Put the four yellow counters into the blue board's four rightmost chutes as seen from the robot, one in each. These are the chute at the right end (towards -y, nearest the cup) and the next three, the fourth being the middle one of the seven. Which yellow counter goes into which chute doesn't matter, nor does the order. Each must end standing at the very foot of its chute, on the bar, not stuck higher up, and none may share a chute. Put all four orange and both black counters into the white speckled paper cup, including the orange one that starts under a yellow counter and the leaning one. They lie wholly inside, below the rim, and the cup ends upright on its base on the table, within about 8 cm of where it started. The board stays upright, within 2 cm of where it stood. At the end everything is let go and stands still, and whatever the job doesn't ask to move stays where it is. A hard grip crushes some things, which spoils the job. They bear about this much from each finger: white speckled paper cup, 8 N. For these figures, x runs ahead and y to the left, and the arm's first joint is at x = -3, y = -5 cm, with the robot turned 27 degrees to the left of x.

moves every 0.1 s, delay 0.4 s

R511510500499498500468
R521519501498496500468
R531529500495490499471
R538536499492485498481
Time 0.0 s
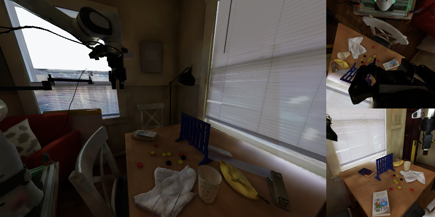C514 R434511382499600493424504565088e360440293

R534532499492485498491
R533532499491483498500
R533532499490480498500
R535534498489477497500
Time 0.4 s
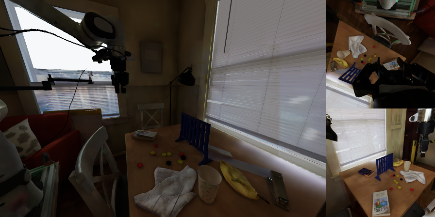C514 R439518382500599489420506559056e363440296

R536536499488475497500
R535538499487474497500
R534539500487474498500
R533539500487474498500
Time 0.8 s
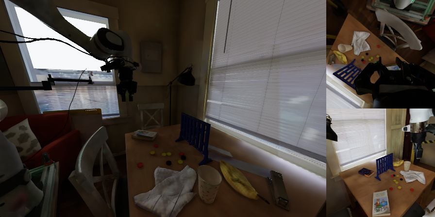C514 R448528381505598480410513543056e370439304

R532539501487474498500
R532538502487474497500
R531538503487474497500
R531538504488474497500
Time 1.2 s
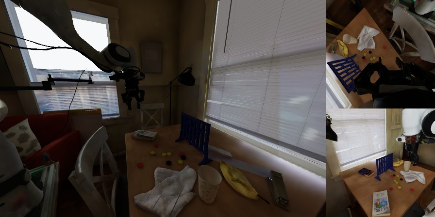C514 R457539381513595470404519520056e376439311

R530539504488474498500
R530539504487474498500
R531539504487474498500
R532539505487474498500
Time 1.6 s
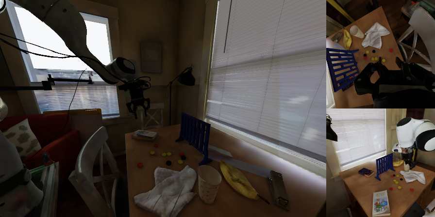C514 R467552380525589462403523489056e384441319

R533539505488475498500
R533539505488475498500
R534539506488475498500
R534540507487475498500
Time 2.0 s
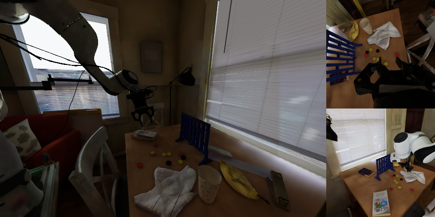C514 R474563381537583458409522465056e390444326

R534540508487475498500
R533541510487475498500
R532542511487475498500
R530543511488475498500
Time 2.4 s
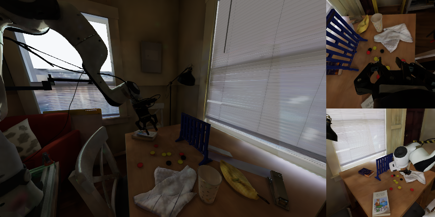C514 R483577382551576459424517438056e398449334

R528544511488476498500
R521533510491482498500
R517530510494487498500
R513526511497491498500
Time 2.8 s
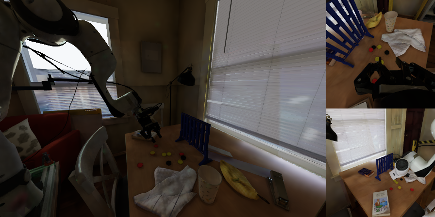C514 R489588382561570463440510421056e404455340

R512524511498493498500
R511522510499495498500
R510519509500496499500
R510516508501497499500
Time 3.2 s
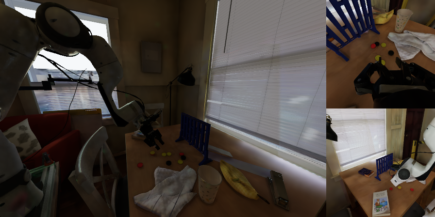C514 R494599383568566467455502411056e409461346

R509513507501497498500
R509511507501497498500
R507508507
R506507507
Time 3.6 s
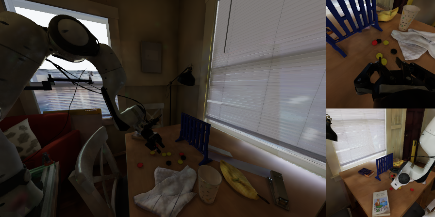C514 R495606384569565469460499408056e412466350

R506507506
R506507506
R506505506
R505503506
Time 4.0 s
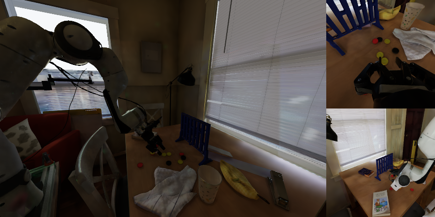C514 R496609384570564470462498408056e414468351

R505501506
R505500506
R505500506
R505500505
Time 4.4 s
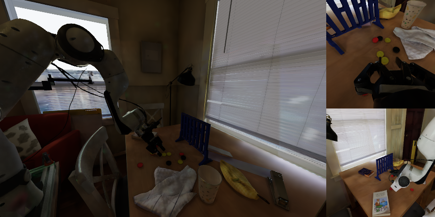C514 R496611384570564470462498408056e414470352

R504500504
R503501503
R501501502
hold
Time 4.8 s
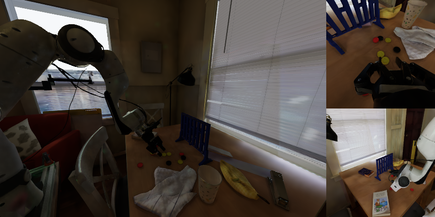C514 R496611385571564470462499408056e414470353

hold
hold
hold
hold
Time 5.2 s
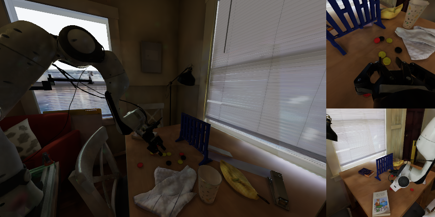C514 R497611386571564471462500407056e414471353

R501502500
R502505500
R503508501
R504510501
R504510501
R503507501
R502504501
R501502501
hold
